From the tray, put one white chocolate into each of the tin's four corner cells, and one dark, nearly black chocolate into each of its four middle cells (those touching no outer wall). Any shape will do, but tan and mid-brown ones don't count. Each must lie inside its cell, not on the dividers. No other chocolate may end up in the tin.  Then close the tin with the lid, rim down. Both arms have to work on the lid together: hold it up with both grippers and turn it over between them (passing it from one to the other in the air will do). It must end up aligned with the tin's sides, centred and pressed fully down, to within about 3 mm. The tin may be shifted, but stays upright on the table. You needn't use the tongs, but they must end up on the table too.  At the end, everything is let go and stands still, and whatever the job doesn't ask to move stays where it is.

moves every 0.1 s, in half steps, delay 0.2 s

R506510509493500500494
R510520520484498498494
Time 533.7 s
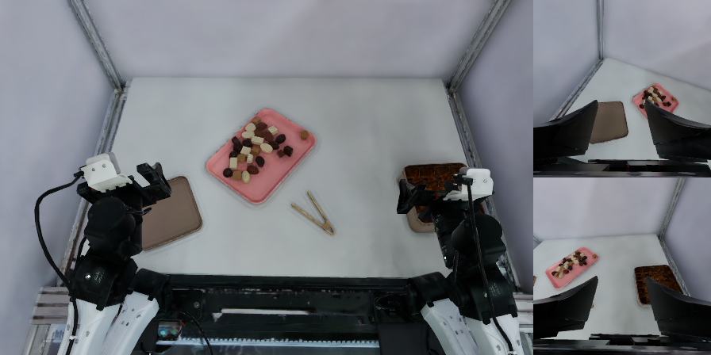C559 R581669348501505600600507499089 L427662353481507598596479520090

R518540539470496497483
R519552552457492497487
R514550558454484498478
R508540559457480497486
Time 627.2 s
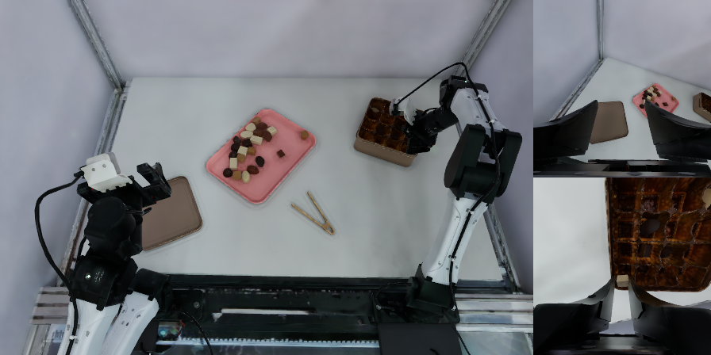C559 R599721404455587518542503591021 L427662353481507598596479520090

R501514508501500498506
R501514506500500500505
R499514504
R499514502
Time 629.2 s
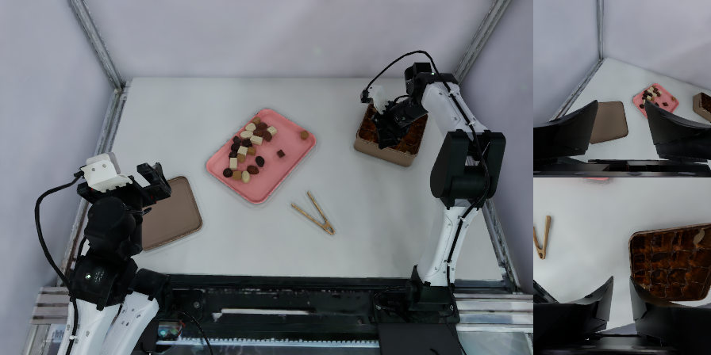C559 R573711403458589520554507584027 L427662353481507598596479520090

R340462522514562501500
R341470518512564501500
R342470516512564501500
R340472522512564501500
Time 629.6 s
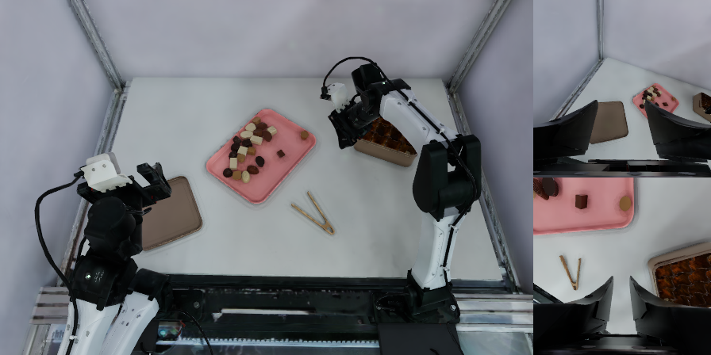C559 R546708402466589529571504570027 L427662353481507598596479520090

R342476526512562501500
R349484521509562502500
R368502513506558499500
R384518505504556498500
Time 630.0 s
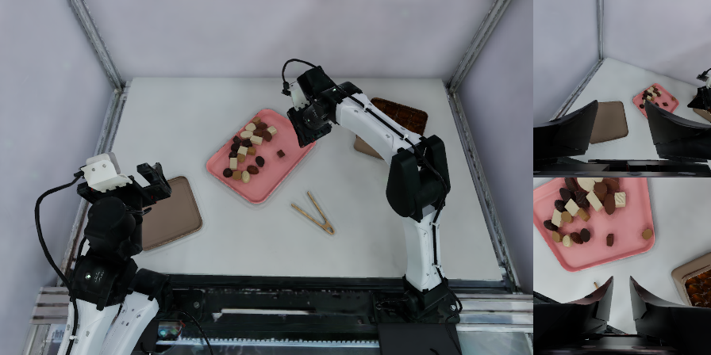C559 R519706402474588539585502553027 L427662353481507598596479520090

R413548502502548497508
R436572499501542496508
R462572501501534496507
R471556508505528496500
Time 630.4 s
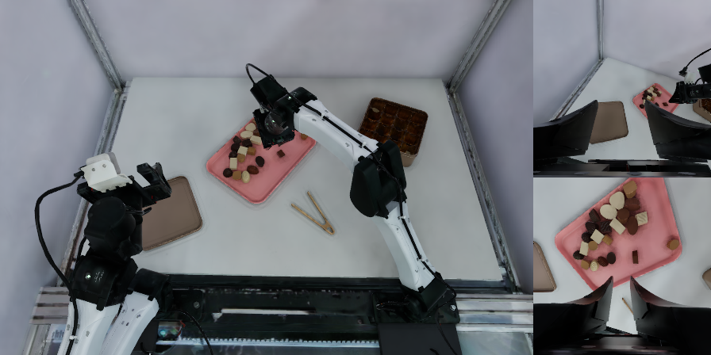C559 R498712402482588543594502535031 L427662353481507598596479520090

R481520516510520500500
R483490520515512504500
R483474522516508505500
R486472522515506504500
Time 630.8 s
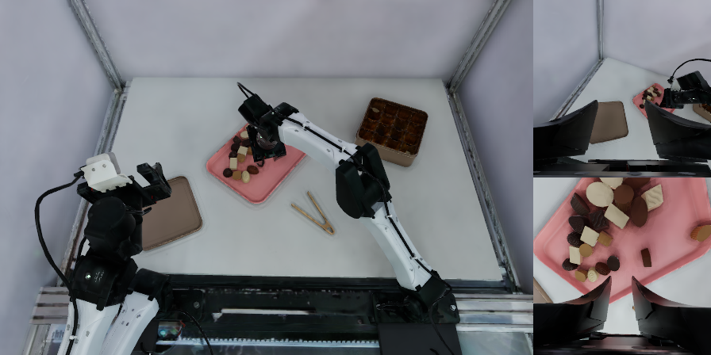C559 R496725400490591541597500524034 L427662353481507598596479520090

R488474519513504502500
R488474516513504502500
R489476514510502503500
R490482510509500502500
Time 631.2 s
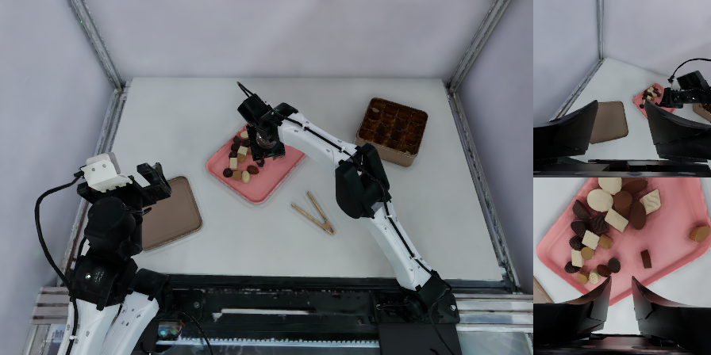C559 R495724401491590543598500522034 L427662353481507598596479520090

R492484507506500502500
R496490505
R500494503
R502496501
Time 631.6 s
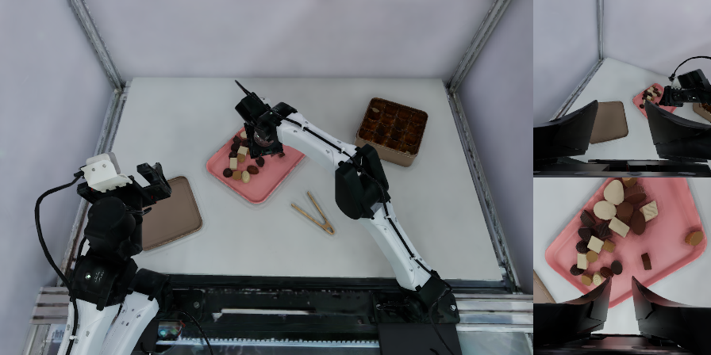C559 R494722403490588547598499521034 L427662353481507598596479520090

hold
hold
hold
R498504503
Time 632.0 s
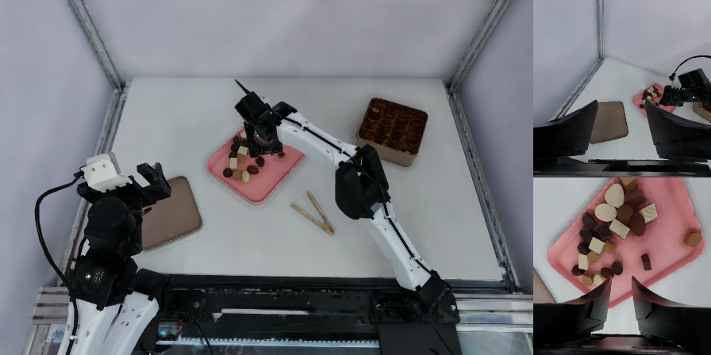C559 R494721403490588547598500521034 L427662353481507598596479520090

R492508507
R486512512
R485526514
R492546504491500496500
R501556496489500492500
R508556486487500490500
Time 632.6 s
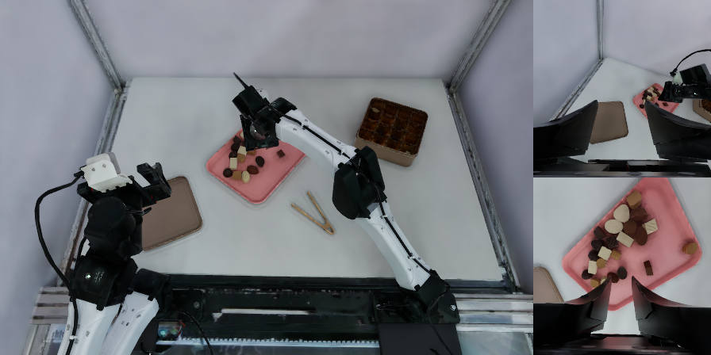C559 R490718407486585551598503521034 L427662353481507598596479520090

R507546488490500493500
R504552491491500496500
R504562491492500497500
R504570491492500497500
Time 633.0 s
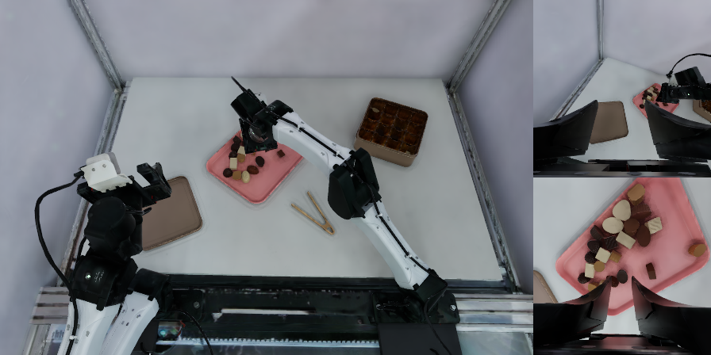C559 R490722407488586550598501521034 L427662353481507598596479520090

R504570491492500497500
R500542497
R496524499
R500524497
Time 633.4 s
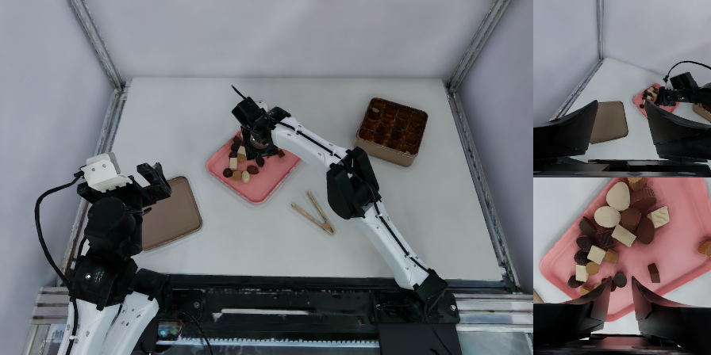C559 R491729406490587547598500521034 L427662353481507598596479520090

R502524494
R504522488493498500500
R504522481492498501500
R503520482492498501500
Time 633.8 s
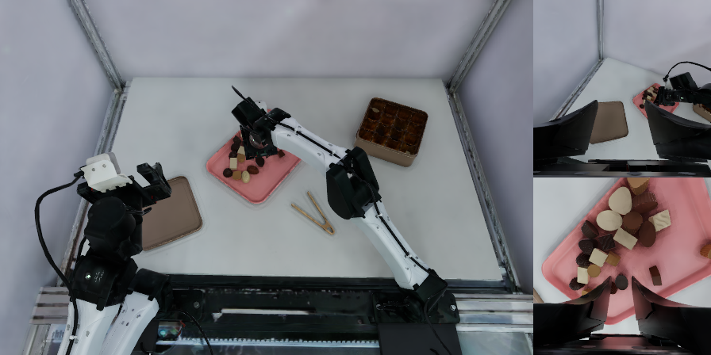C559 R490729407489587549598501521034 L427662353481507598596479520090

R500508487495498504500
R494490495498498506500
R495490494
R496490492
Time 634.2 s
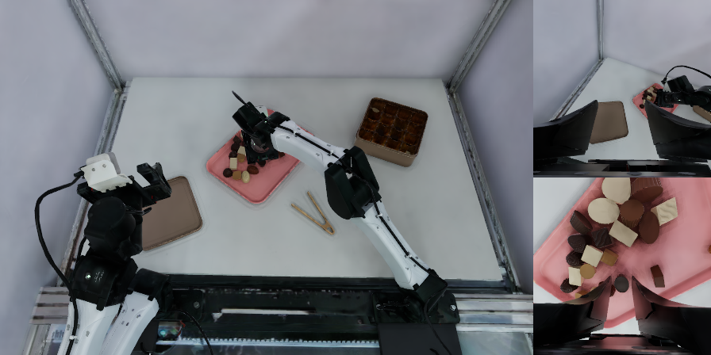C559 R491733406490588546598499521034 L427662353481507598596479520090

R496490492
R496490492
R496492495
R500490497
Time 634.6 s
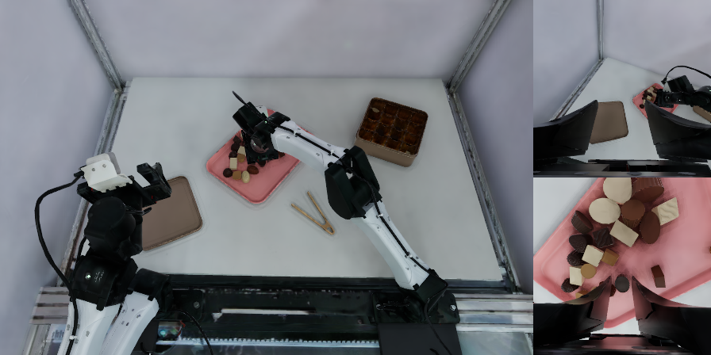C559 R491733405489588546598500522034 L427662353481507598596479520090

R500492500
R502492501
R502492501
R503494502
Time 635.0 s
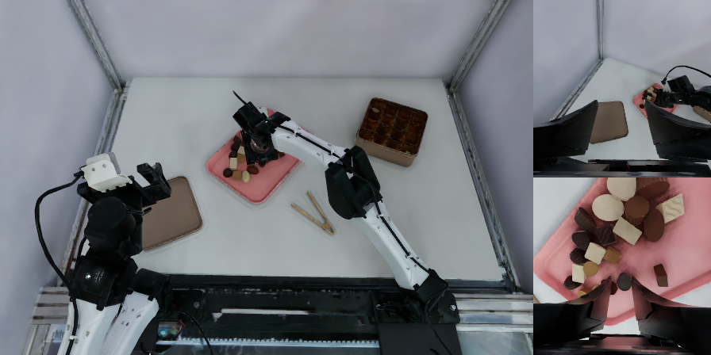C559 R490733404488589545597502522034 L427662353481507598596479520090

R503494502
R503496502
hold
hold
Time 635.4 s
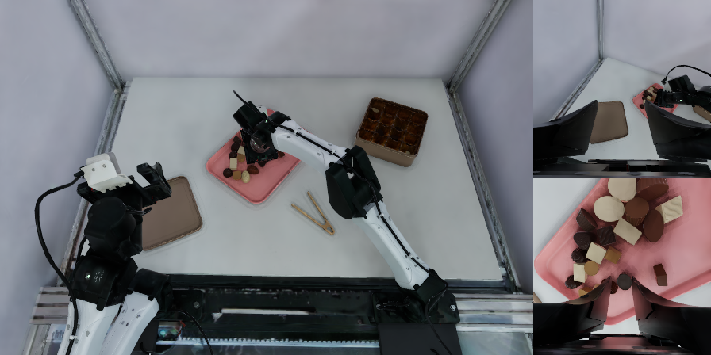C559 R490733404487588545597503522034 L427662353481507598596479520090

R502498501501500498473
R502498501501500498473
R500498503501500498481
R500496503503500500483
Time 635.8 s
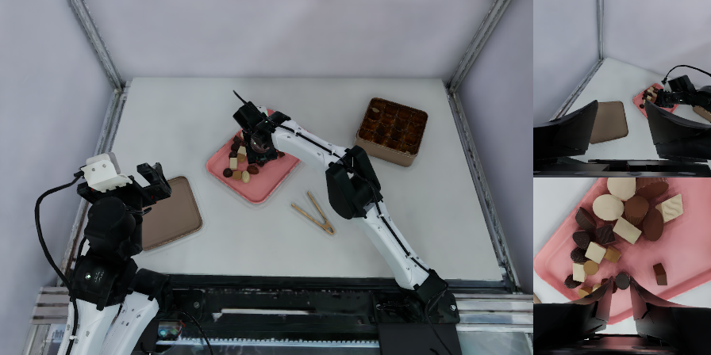C559 R490733404488589545597502522026 L427662353481507598596479520090

R500498503503500500483
R500498503503500500483
hold
hold
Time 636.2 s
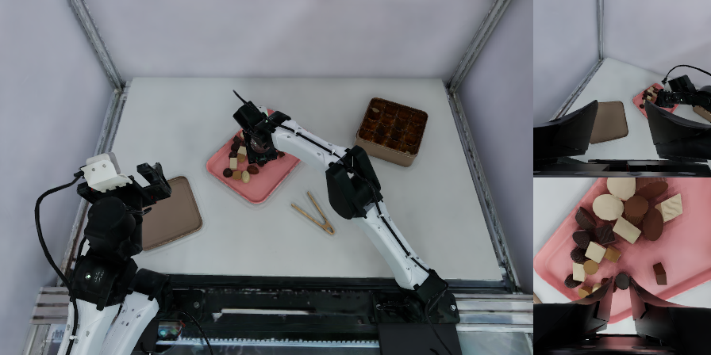C559 R491732404488589545597502522025 L427662353481507598596479520090

R500476503
R500452503
R500428503
R500410503
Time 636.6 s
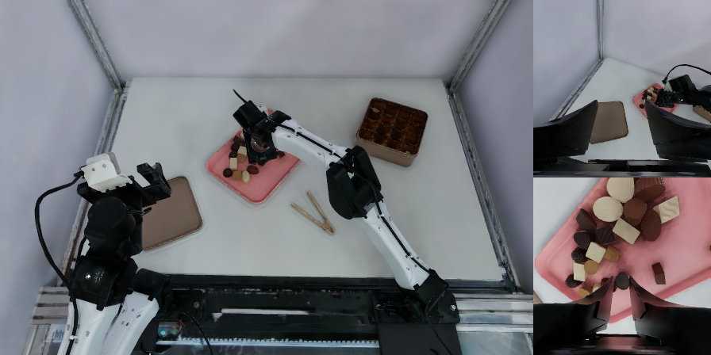C559 R491731404488588545598502522025 L427662353481507598596479520090

R517418498501500498490
R534440491499500492490
R554482488495500486490
R561480496500500487490
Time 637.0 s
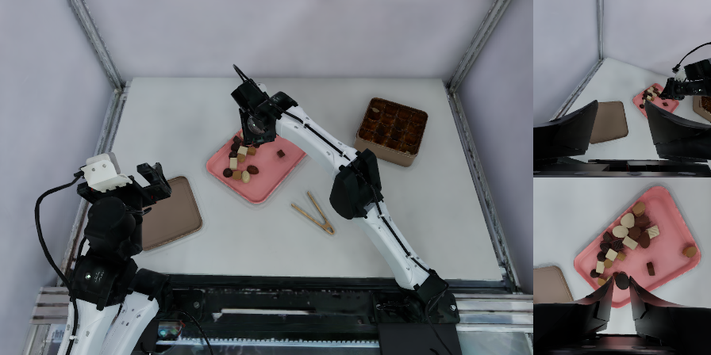C559 R488711408482583552597507522025 L427662353481507598596479520090

R583472513504500491490
R595456534512500497490
R619466552514500501490
R633480563512500501490
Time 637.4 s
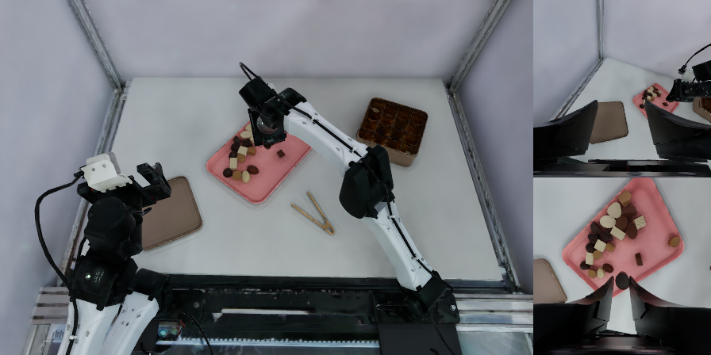C559 R498708405488586550598501522025 L427662353481507598596479520090

R642498565509498502490
R637508564505494504490
R632514557502490504490
R629510555499488504490
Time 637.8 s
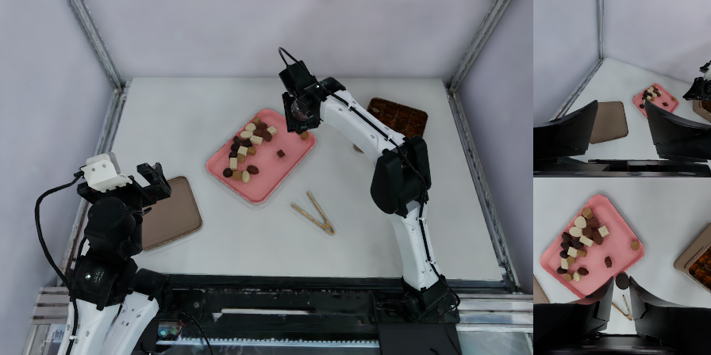C559 R522703413492583555599498517025 L427662353481507598596479520090

R627508554501486506490
R629508552498486506490
R631512549498486506490
R629510548498486506490
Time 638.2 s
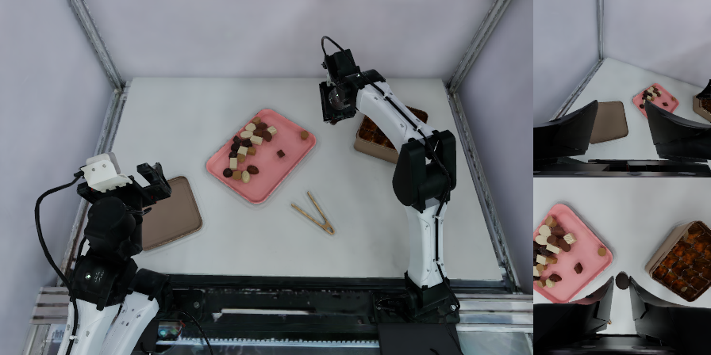C559 R546703421493583555599498515025 L427662353481507598596479520090

R629510552498484506490
R626516553498484506490
R615550547492484504490
R605584534486484505490
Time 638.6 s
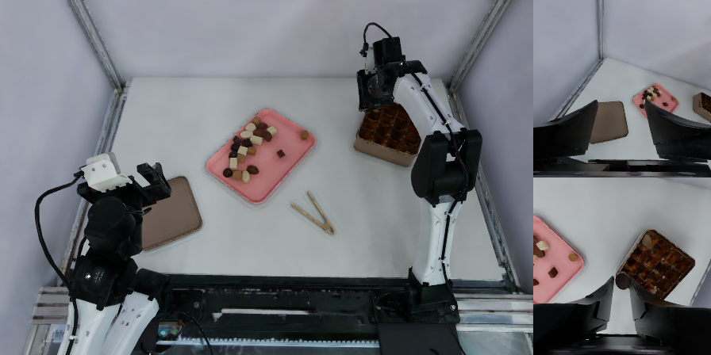C559 R571698429494581559599498514025 L427662353481507598596479520090

R572598522484484505490
R545594517485484506490
R514572511488486509490
R496550512493486510490
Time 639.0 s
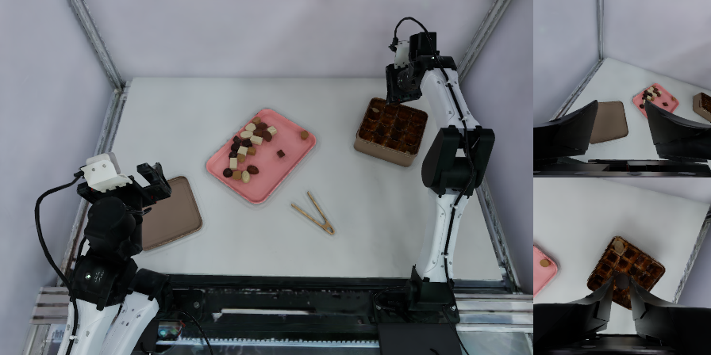C559 R590703435495581558599496514025 L427662353481507598596479520090

R484542508496488509490
R481540506494490508490
R482544504493490510490
R484544505493492510490
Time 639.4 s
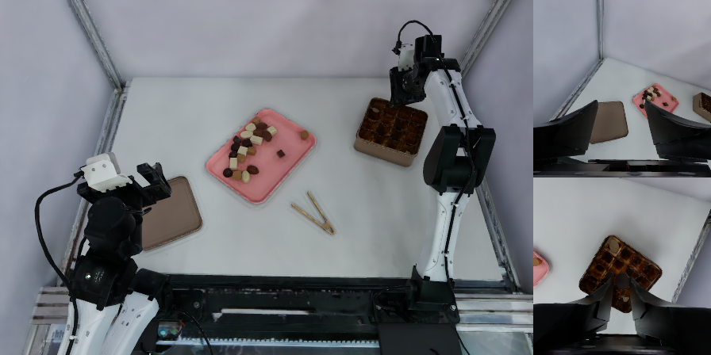C559 R593705435493582557599497517025 L427662353481507598596479520090

R486542505492492507490
R490532503494496505490
R495512504
R499492502
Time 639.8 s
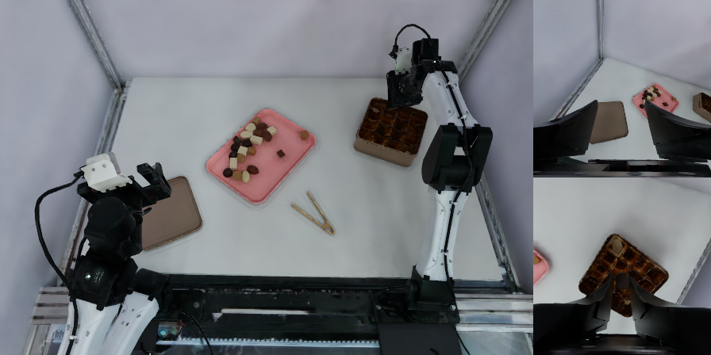C559 R591710436489583554598500520025 L427662353481507598596479520090

R499486502
R501492498
R501496496
R502496497
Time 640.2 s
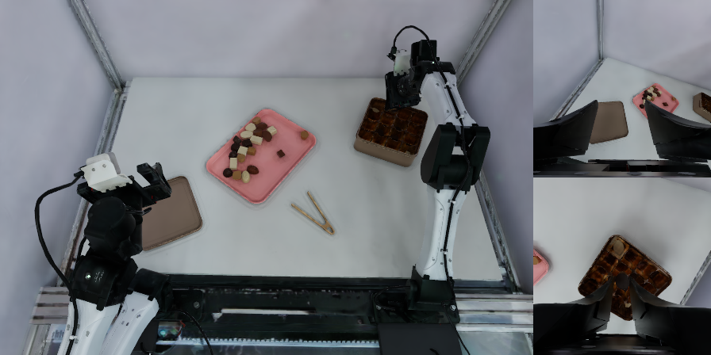C559 R591711436488583554598501520025 L427662353481507598596479520090

R500496497
R501496498
R501494498
R503494500
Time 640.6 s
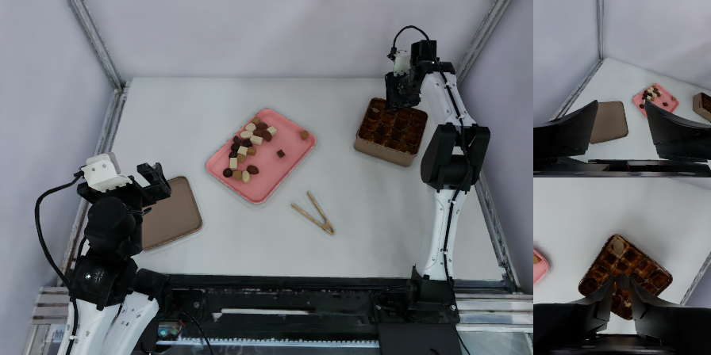C559 R591711436488583554598501520025 L427662353481507598596479520090

R503494500
R503494500
R500494500
R502494501
R502494501
R502494501
R502494501
R499506502502500501490
R498516503503498502490
R496530502
R496544502
R496544505
R496536509506498502490
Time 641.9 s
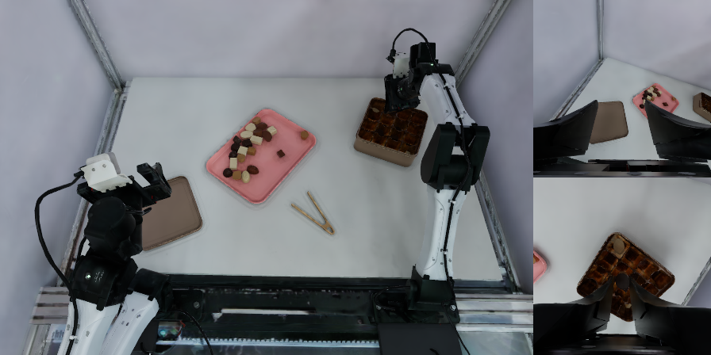C559 R591714435487584552598502520025 L427662353481507598596479520090

R498526513508498503490
R497524510508498503490
R497520508506498502490
R496516505
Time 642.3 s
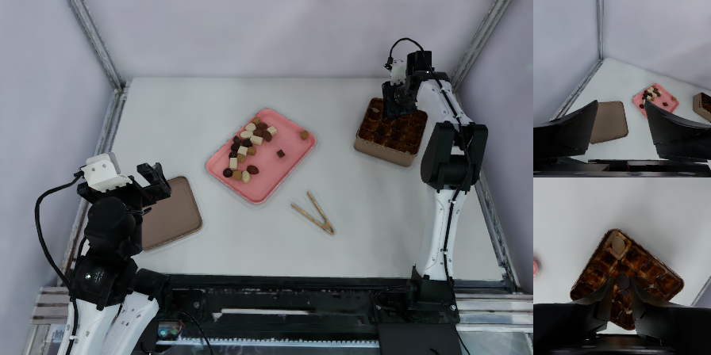C559 R591719435487584552598502520025 L427662353481507598596479520090

R496508505505498504514
R495504506505498504506
R496506505503498502505
R496506502
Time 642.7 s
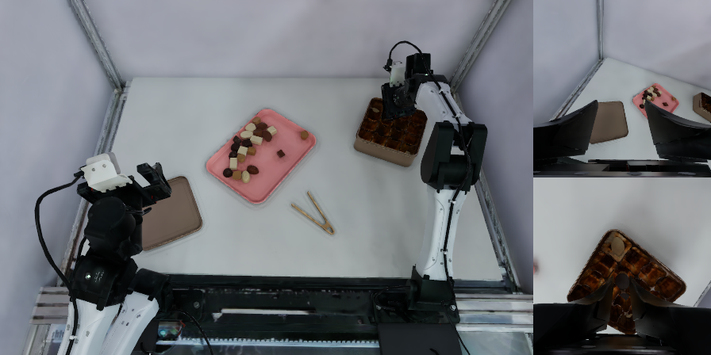C559 R591721436488584553598502520030 L427662353481507598596479520090

R497506500
R496504499
hold
R499472504507500500500
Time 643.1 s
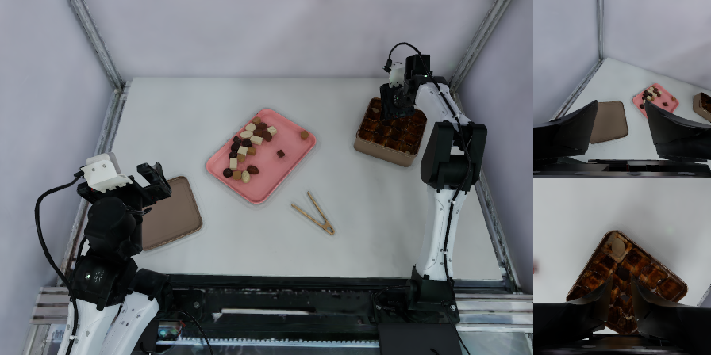C559 R590722436487583554598502521031 L427662353481507598596479520090

R502448504510500500500
R501418506517500498500
R502394507521500498500
R466408489517502500500
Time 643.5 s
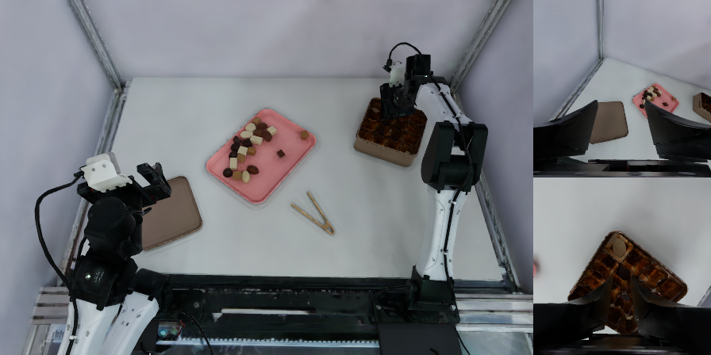C559 R590720436486582555598502521031 L427662353481507598596479520090

R427432470510502503500
R384470447
R350494439497504500500
R340504436494506498500
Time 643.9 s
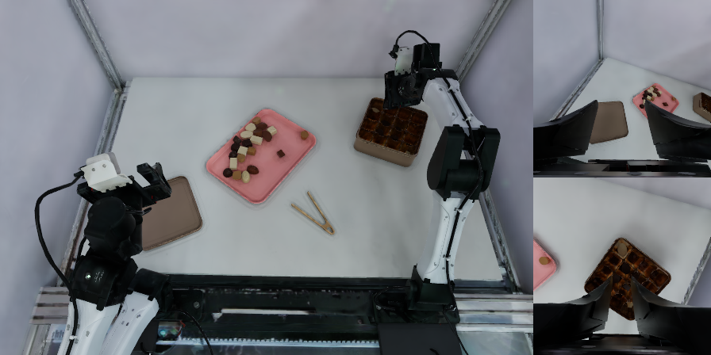C559 R586705434486576563598501521031 L427662353481507598596479520090

R347502440495512496500
R363500442498516496500
R372500441498520496500
R370500439499520494500
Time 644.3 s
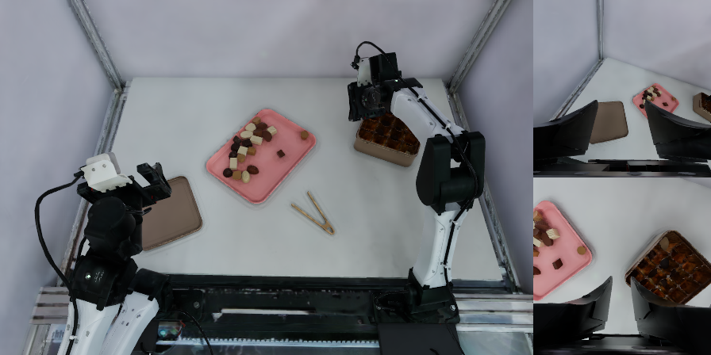C559 R558705422481578559596503527031 L427662353481507598596479520090

R367500440498520493500
R368502435496520495500
R371506432493520492500
R374504435493520492500
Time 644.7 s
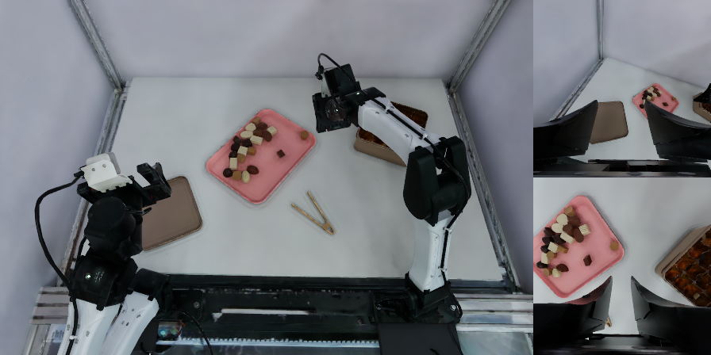C559 R534704412482579559597503526031 L427662353481507598596479520090

R372504441494522491500
R373524439491522488500
R376544431486522485500
R391566432486520482500
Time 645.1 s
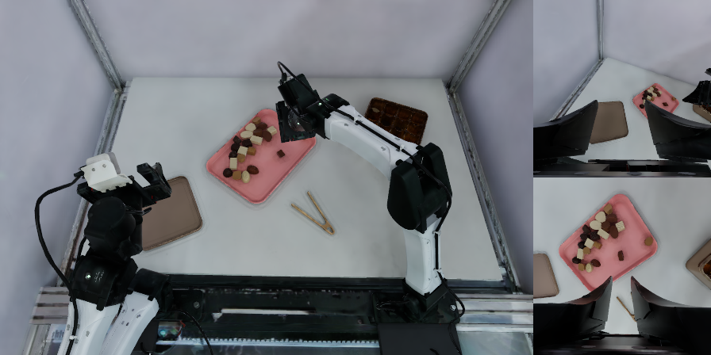C559 R509699402480578560597506525031 L427662353481507598596479520090

R401578435487520480500
R432604451490520480500
R458622466492520481500
R486622479494518481500
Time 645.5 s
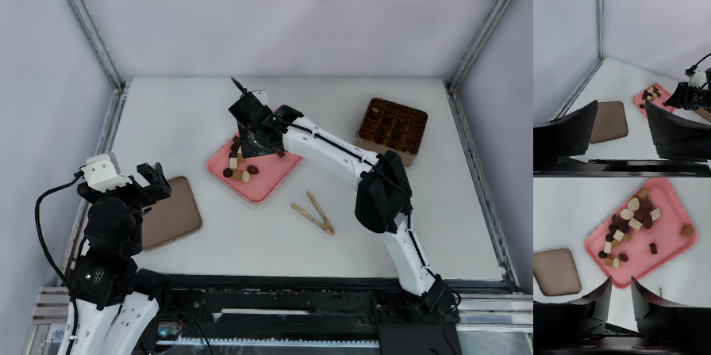C559 R485703391481580556597507523031 L427662353481507598596479520090

R494610491498516483500
R503582502501514486500
R507560508504512488500
R511546506504508488500
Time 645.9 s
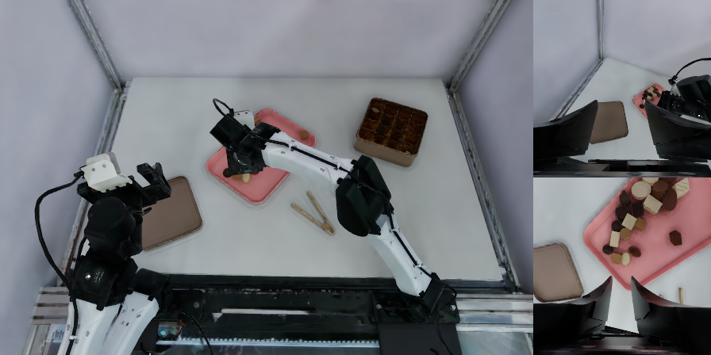C559 R479715386485583553598505519031 L427662353481507598596479520090

R512542504502508487500
R513538502502506487500
R512536504502506487500
R510534503502506487500
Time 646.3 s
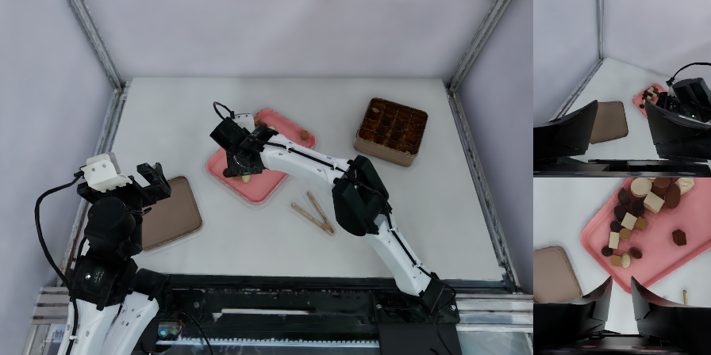C559 R479718387486583554598505517031 L427662353481507598596479520090

R508528499501504488500
R506514499500502493500
R503496500
R503486502
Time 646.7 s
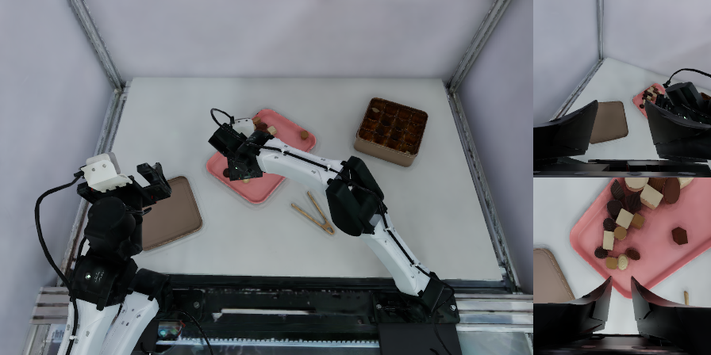C559 R480723387492583555599500515031 L427662353481507598596479520090

R502486501
R502488501
R502490501
R502494501
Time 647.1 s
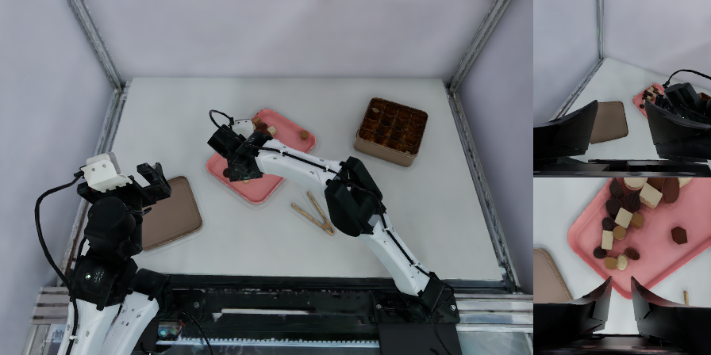C559 R481723387493583555599499515031 L427662353481507598596479520090

R500494500
R499492502
R499494502
R499494502
